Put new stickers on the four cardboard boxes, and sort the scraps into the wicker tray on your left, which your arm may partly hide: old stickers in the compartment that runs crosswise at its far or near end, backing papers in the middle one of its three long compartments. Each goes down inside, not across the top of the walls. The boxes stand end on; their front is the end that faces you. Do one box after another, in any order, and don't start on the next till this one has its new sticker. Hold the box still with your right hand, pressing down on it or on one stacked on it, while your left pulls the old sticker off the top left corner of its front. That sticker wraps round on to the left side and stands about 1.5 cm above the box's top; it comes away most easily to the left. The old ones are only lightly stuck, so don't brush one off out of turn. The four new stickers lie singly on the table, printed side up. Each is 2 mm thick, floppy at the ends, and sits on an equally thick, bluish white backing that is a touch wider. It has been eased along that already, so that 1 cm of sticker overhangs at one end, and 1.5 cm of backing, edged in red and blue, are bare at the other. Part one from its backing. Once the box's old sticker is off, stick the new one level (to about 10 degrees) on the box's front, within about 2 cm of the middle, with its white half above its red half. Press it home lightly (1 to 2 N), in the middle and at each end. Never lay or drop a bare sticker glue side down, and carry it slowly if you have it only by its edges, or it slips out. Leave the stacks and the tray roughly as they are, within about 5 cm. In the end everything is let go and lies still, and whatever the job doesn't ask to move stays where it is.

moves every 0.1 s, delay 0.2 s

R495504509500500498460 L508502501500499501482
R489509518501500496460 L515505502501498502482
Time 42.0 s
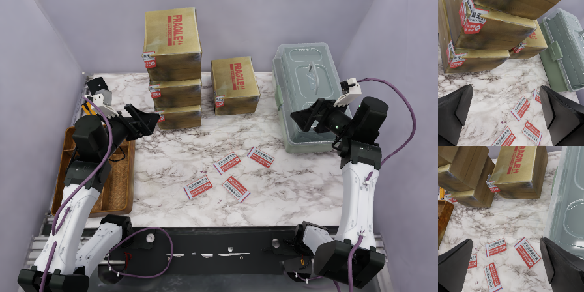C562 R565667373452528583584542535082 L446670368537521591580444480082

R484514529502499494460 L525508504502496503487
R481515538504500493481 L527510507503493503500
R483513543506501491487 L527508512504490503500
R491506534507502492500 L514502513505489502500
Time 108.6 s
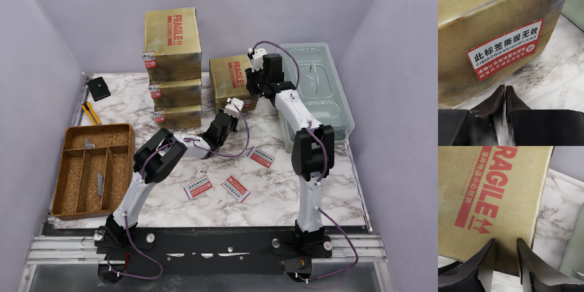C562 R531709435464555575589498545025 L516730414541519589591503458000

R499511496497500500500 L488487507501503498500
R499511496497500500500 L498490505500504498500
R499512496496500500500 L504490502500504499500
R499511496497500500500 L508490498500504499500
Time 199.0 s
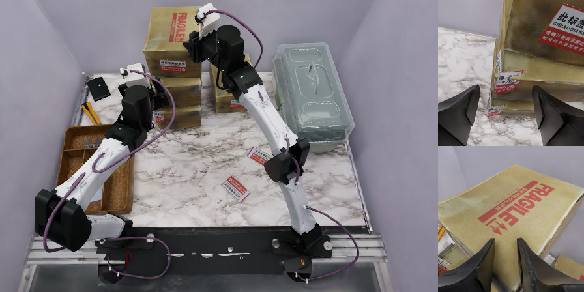C562 R476645423433500574574497567025 L445676398492521597598482512064

R501509500497501497500 L500491499503499499500
R500509500497501498500 L500493500
R500510500498501498500 L501497500
R500509500498501498500
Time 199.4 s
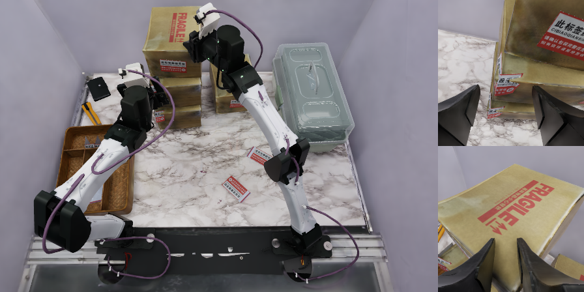C562 R476645423433500574574497567025 L445674398491519598597481513064

R501510500497501497500
R501510500497501497500
R501509500497501497500
R501510500497501497500 L501500505
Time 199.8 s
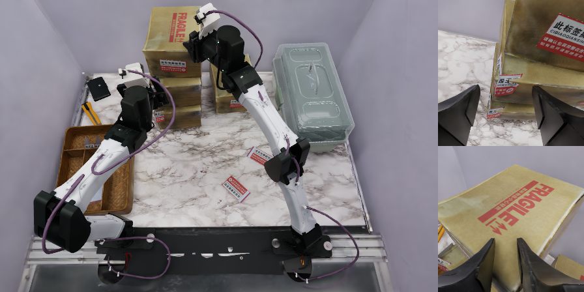C562 R476645423433500574574497567025 L445674398490518598597481513064

R501510500497501497500 L500500509
R501511500497501497500 L501501517
R501512500496501497500 L501502524
R501512500496501497500 L503502522
R501512500496501497500 L501504520
R501513500496501497500 L500504517
R501513500496501497500 L500501515
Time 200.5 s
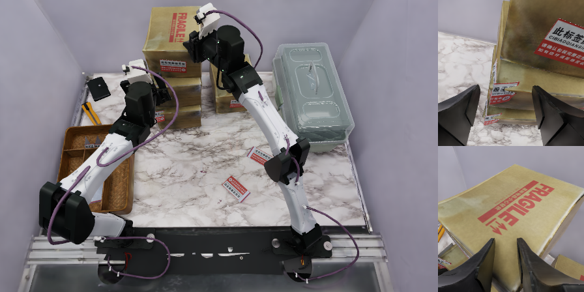C562 R476645423433500574574497567025 L446676403489519598597481514064

R501513500496501497500 L500503513
R501513500496501497500 L501505510
R501513500496501497500 L501506508
R501513500496501497500 L501509507
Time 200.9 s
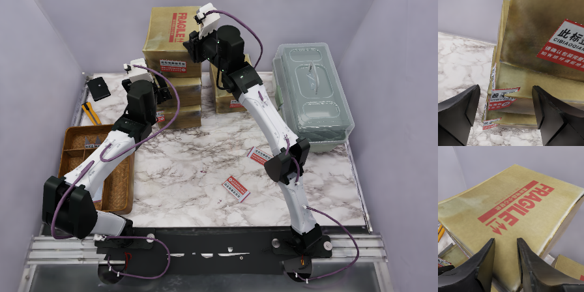C562 R476645423433500574574497567025 L446677405489519598597481514064

R501513500496501497500 L500513506
R501513500496501497500 L500517506
R501513500496501497500 L500519505497502501500
R501513500496501497500 L500518504497502502500
